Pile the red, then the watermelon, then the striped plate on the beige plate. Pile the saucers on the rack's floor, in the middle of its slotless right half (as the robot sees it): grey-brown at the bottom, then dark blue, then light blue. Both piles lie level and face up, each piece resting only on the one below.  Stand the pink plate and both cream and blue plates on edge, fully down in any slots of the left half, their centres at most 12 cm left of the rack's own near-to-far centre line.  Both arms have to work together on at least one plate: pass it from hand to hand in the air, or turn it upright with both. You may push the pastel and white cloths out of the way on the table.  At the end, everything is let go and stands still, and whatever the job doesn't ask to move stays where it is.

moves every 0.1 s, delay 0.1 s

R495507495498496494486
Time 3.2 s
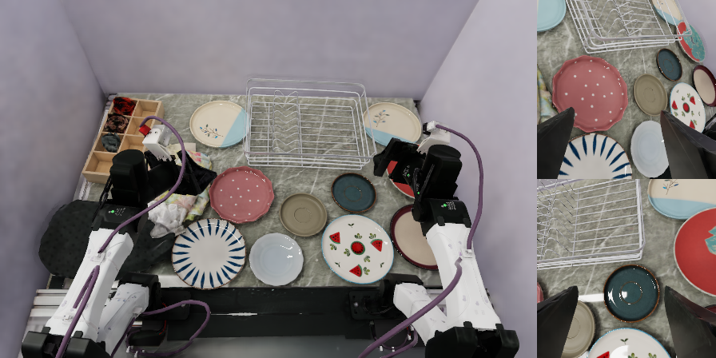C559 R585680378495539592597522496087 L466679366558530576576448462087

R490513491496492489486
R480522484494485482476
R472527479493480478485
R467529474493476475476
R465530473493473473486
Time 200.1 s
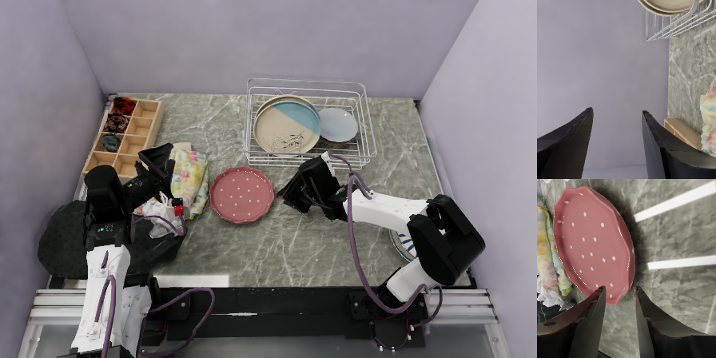C559 R518722371460571558573563473031 L452670369569512571499599484050

hold
hold
R495505502501501501500
R489509506502502502500
R484516507502502501500
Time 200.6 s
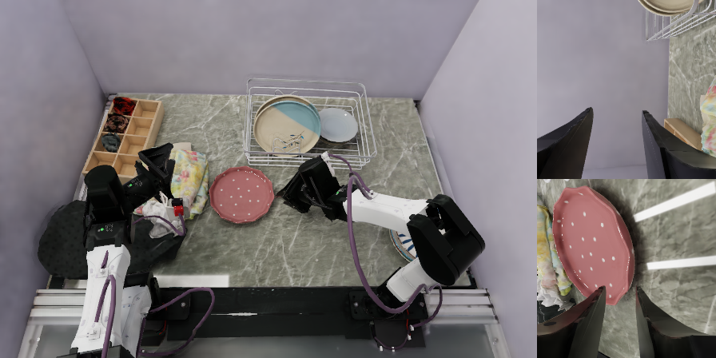C559 R518723371460571558573563474031 L452670369569512571499599484050

R482519507
R482518507501503501500
R483514509501503502500
R483510509502503503500
R483506510502503503500
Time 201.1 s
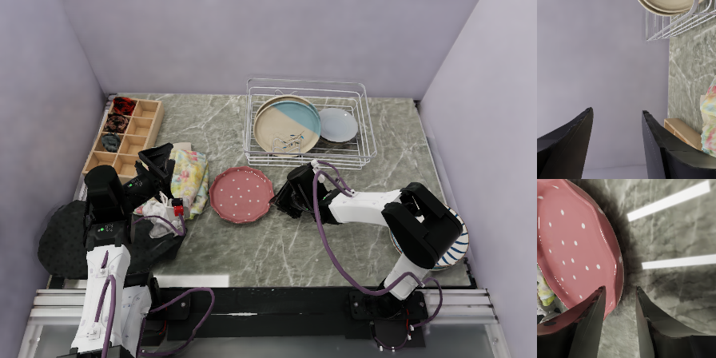C559 R514734371463574556576559473031 L452670369569512571499599484050

R483502510502502503500
R485501510502502503500
R489501508501502502500
R493501505
R495501503
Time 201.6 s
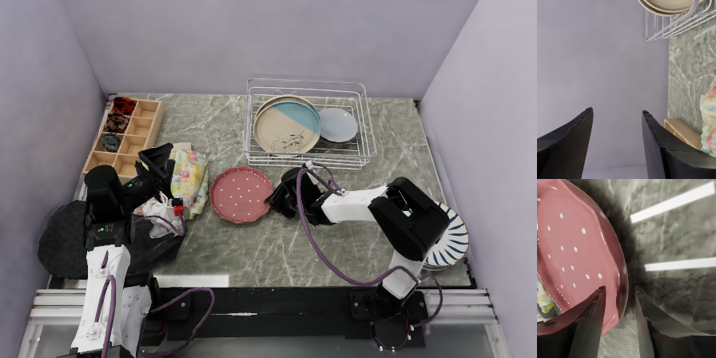C559 R510736373461571558574562474031 L452670369569512571499599484050

R496501502
R496501502
R498502501499501500487
R501503500499501500487
R502502499499501500481
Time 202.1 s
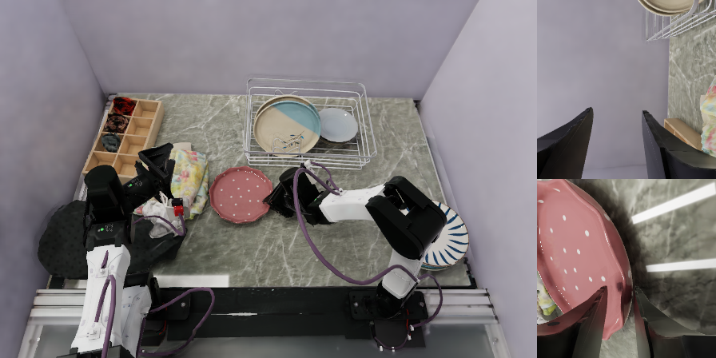C559 R509737373462572558574562473019 L452670369569512571499599484050

R501499500500501500490
R501499500500501500494
R501498500
hold
R501498500
R501498500500500501488
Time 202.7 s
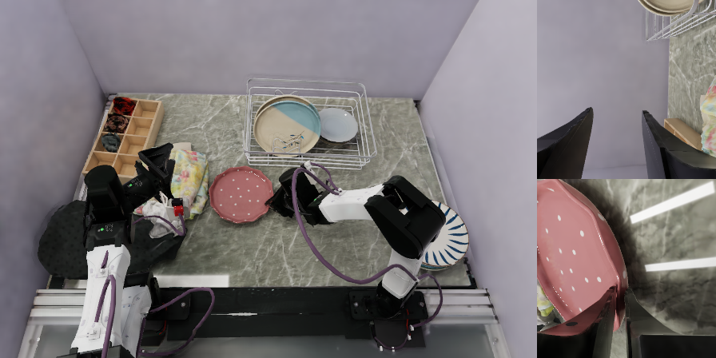C559 R509737373462572558574561472012 L452670369569512571499599484050

R501498500500500501488
R501498500500500500489
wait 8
R498492501502500503490
R496486501503500505490
R493477502504500507490
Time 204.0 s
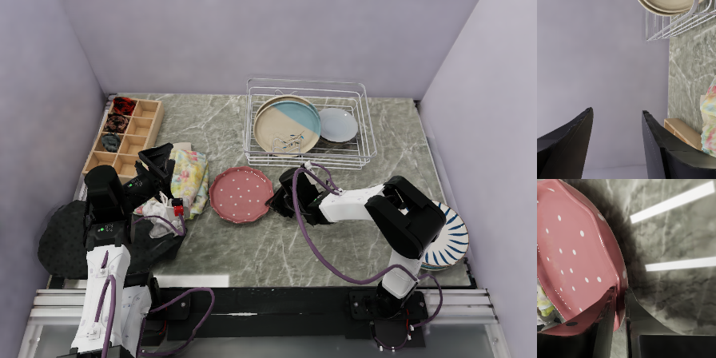C559 R510737373462572558574561472011 L452670369569512571499599484050

R490468503506500509490
R486457504507501511490
R484450503508501512490
R481442499508500513490
R479435496508500514490
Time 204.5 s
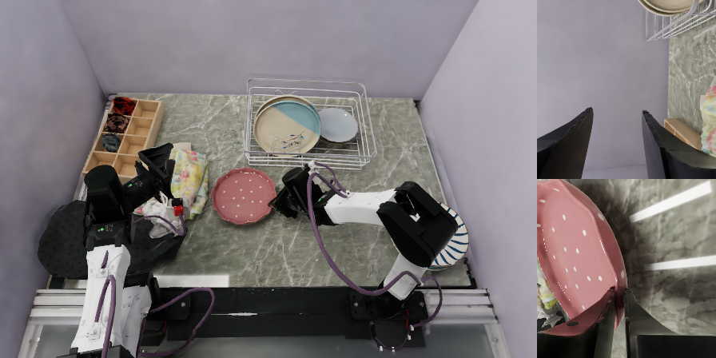C559 R512731370463572558574561472010 L452670369569512571499599484050

R479433491508500514490
R480434488507501514490
R480440490506501513490
R481444492506502513490
R481453502506502513490
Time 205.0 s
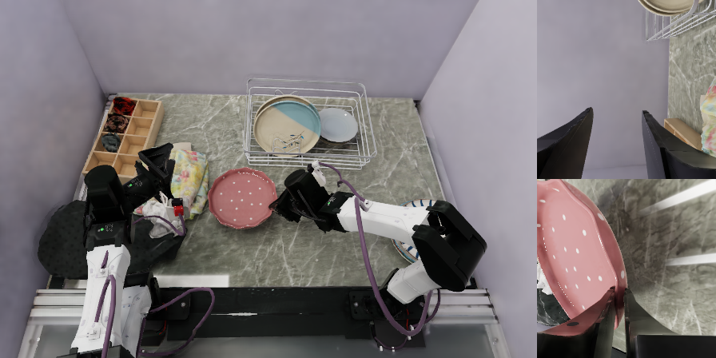C559 R512719360461572558574562474010 L452670369569512571499599484050

R480458509507503513490
R478461514507502514490
R476461516508502514490
R474459516509501515490
R473458517509501516490
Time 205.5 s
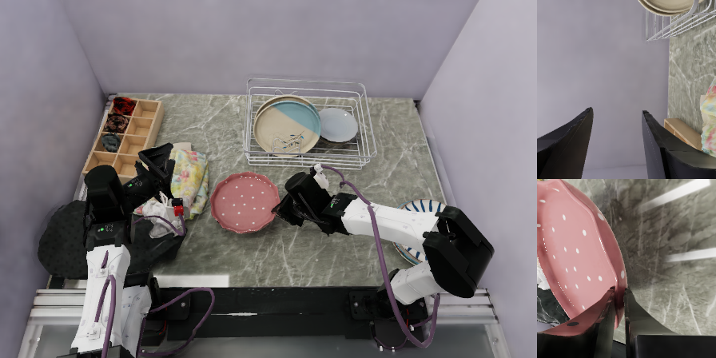C559 R513718358463574556575560471010 L452670369569512571499599484050

R474461516509501515490
R479468513508501513490
R484477510507500510490
R490485507505500507490
R493490506504500505490
